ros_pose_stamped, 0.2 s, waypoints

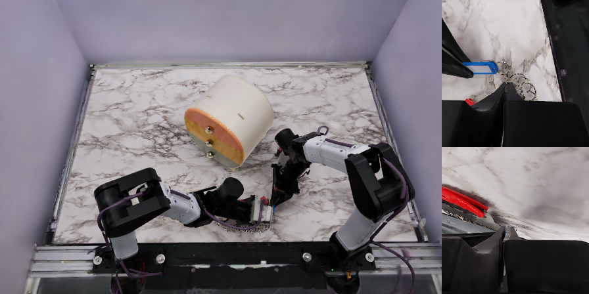R 166 -126 30, -23 37 -90, -17 -93 -34, 3. L 110 -93 35, -9 -90 -43, -98 15 -11, 3. Camera -164 38 965, 49 0 -87, -1 -100 0
right_pose: {position: {x: 0.1656, y: -0.1265, z: 0.0299}, orientation: {x: -0.972, y: 0.061, z: 0.132, w: 0.182}}
right_gripper: {position: 0.0032}
left_pose: {position: {x: 0.1104, y: -0.0933, z: 0.0351}, orientation: {x: 0.528, y: -0.660, z: 0.383, w: 0.373}}
left_gripper: {position: 0.0028}

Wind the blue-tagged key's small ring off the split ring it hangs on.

right_pose: {position: {x: 0.1705, y: -0.1290, z: 0.0318}, orientation: {x: -0.973, y: 0.060, z: 0.131, w: 0.181}}
right_gripper: {position: 0.0000}
left_pose: {position: {x: 0.1102, y: -0.0928, z: 0.0342}, orientation: {x: 0.527, y: -0.663, z: 0.380, w: 0.371}}
left_gripper: {position: 0.0000}
